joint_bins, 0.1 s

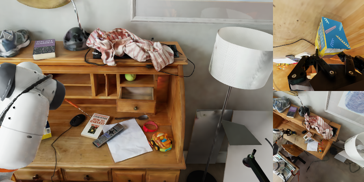R joints -14 47 54 -119 -99 105 149, 555 233 80, 55 -46 -70, 72 68 12, 63. Camera -282 -397 983, 81 9 -58, 12 -99 1

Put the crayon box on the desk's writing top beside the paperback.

129 129 127 129 127 127 129 69
